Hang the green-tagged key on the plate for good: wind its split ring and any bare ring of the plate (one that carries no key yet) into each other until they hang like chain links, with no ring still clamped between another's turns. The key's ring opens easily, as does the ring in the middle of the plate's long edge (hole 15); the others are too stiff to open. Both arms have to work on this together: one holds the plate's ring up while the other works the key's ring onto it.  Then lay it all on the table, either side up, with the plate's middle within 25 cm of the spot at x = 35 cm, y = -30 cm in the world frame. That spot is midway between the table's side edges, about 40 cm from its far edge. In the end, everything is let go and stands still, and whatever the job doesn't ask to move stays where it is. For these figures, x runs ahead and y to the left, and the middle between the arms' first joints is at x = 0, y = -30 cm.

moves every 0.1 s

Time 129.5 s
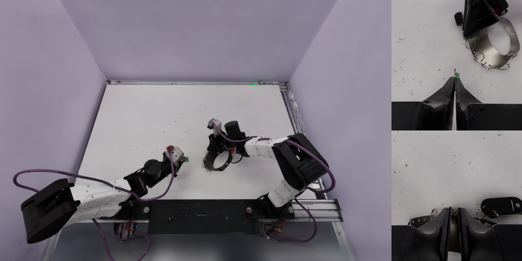C559 R515707348430562536560522577009 L492684331569529566567508426004

hold
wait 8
R499498501501500502500
R497497502501500504500
R497494503502501507500
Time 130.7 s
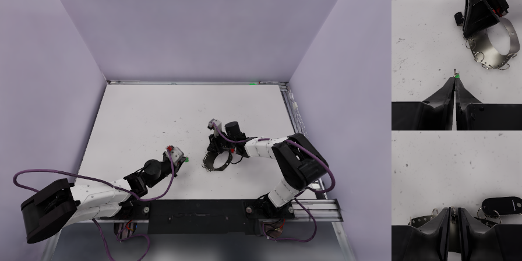C559 R515707348429561536559523577009 L492684331569529566567508426004

R497491504503502510500
R498491504504503513500
R498489504505503516500
R497488505506503517500
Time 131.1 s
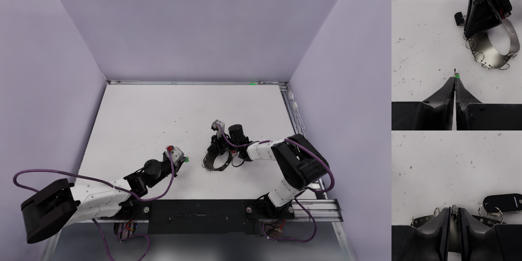C559 R515706348425553540559528576009 L492684331569529566567508426004

R497487506506502517500
R497490506505502515500
R498493504504502513500
R499496503502502510500
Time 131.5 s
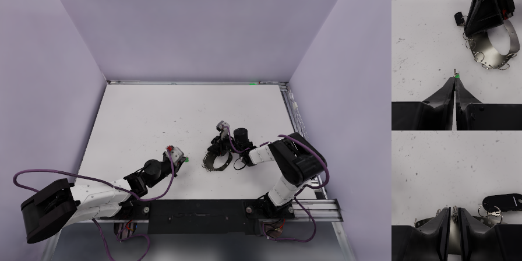C559 R515705348420542543558533575009 L492684331569529566567508426004

R500499502501501507500
R500498503501501504500
R499498503
R499499502
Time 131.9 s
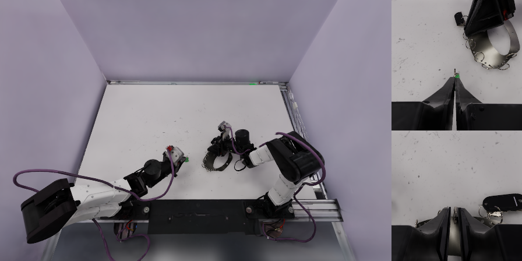C559 R515704348419538544557535574009 L492684331569529566567508426004

hold
hold
hold
R500502501
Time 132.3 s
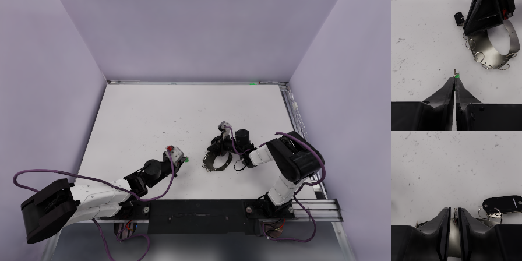C559 R515704348419537545557535574009 L492684331569529566567508426004

R500502500
hold
hold
hold
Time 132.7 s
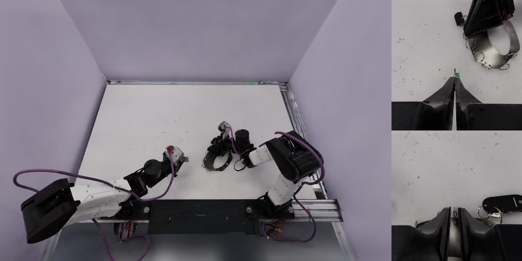C559 R515704348419538544557535574009 L492684331569529566567508426004

R500500501500500500495
R500500500500500500495
R500500501500500500494
hold
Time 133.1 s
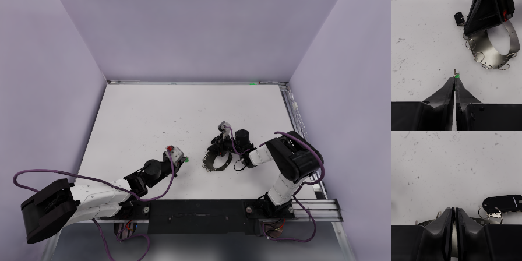C559 R515704348419537544557536574002 L492684331569529566567508426004

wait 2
R501500500
R501501500
R501503498498499498499
R502505497497499497499
R502506496495497494499
R502508495492496492499
R502508494490495489499
R504508493490495487499
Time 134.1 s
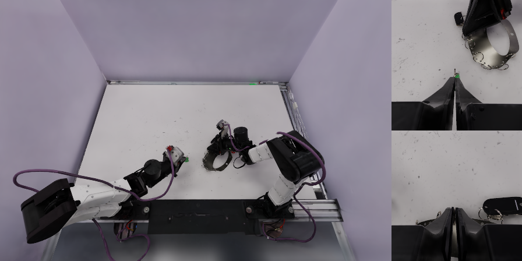C559 R514705349419542540556537574002 L492684331569529566567508426004

R504508492490494485499
R504507492490494485499
R504507492490493485499
R505507491490493485499
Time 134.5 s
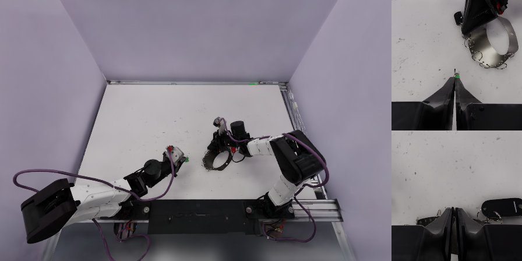C559 R515705349422553533556538573002 L492684331569529566567508426004

R504506490491493484499
R503506490491493485499
R503506490491493485499
R503506491491493485499
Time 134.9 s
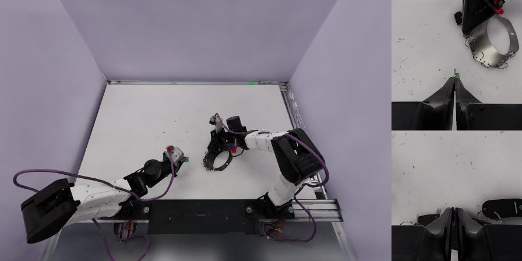C559 R515705349426563525557538573002 L492684331569529566567508426004

R503506491491492485499
R502505491491492485499
R503505491491492485499
R503505490491492485499
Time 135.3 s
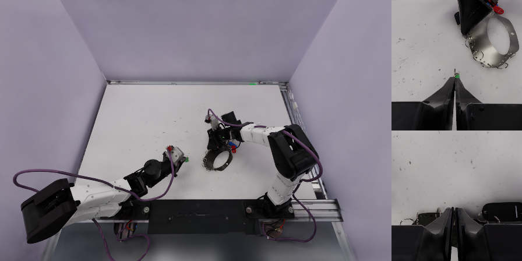C559 R514706349432572515557538573002 L492684331569529566567508426004

R504504490491492486499
R504503490491492486499
R505503489491492485499
R505503489491492485499
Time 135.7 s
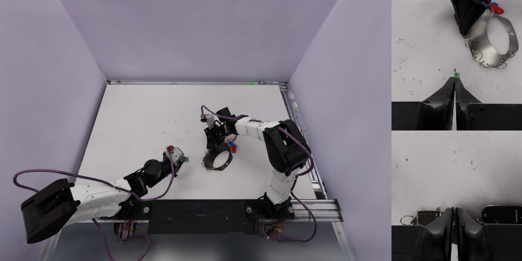C559 R514707349439579507557538573002 L492684331569529566567508426004

R505503488491491485499
R505502488490491485499
R506502487490491485499
R507502486490491485499
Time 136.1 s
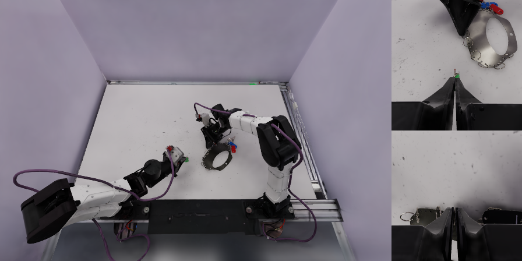C559 R513707350447585498556538574002 L492684331569529566567508426004

R508502485490491485499
R508502485489491485499
R508501486489491484499
R509501485489491484499
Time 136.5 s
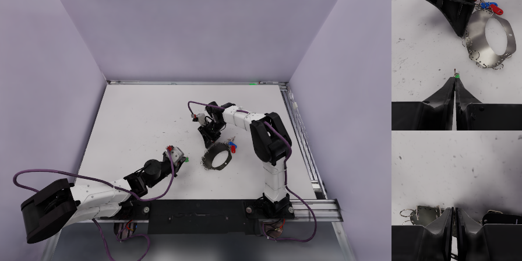C559 R513708350455589489556538574002 L492684331569529566567508426004

R509501484489491484499
R510501484489491484499
R511501483489490484499
R511501483488490484499
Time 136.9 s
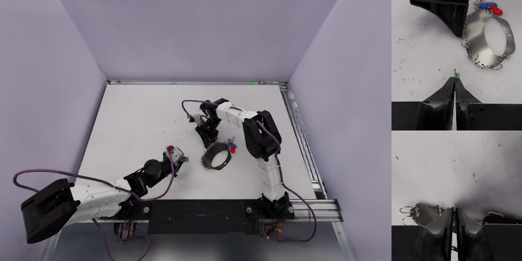C559 R512708350465591480556538574002 L492684331569529566567508426004

R512501482488490483499
R512501482488490483499
R513500482488490483499
R513501483488490483499
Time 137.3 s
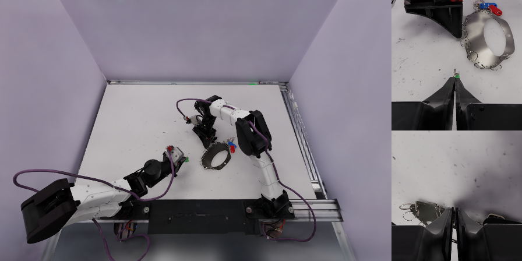C559 R512708350475593472556538573002 L492684331569529566567508426004

R512501484489490484499
R512501484490490486499
R510501486492491488499
R509502487493492490499
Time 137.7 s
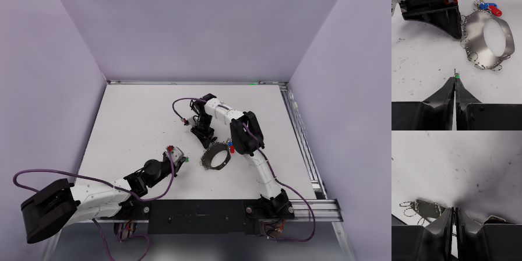C559 R512709349482592466556538573002 L492684331569529566567508426004

R509501488494493492499
R509501488495494493499
R509501488496494494499
R509501489496494494499
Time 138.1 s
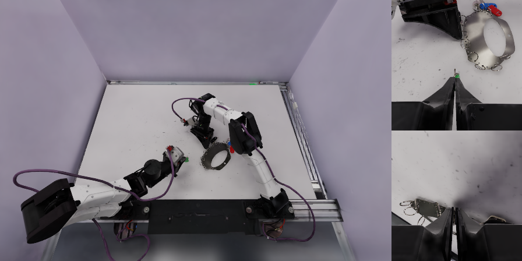C559 R512709349484592464556538573002 L492684331569529566567508426004

R509501489497494494499
R509501489497494494499
R508501490497495495499
R507501492497497496499
